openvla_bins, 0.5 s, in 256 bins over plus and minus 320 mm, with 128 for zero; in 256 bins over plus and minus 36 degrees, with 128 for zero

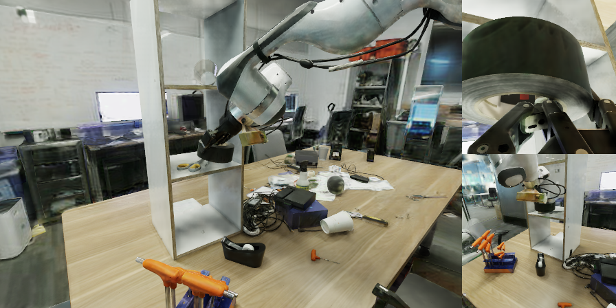R -84 -18 762, -65 58 49, -54 11 -84, 34. Camera 590, 0 -97 -26

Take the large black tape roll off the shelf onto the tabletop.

146 134 109 131 97 117 0
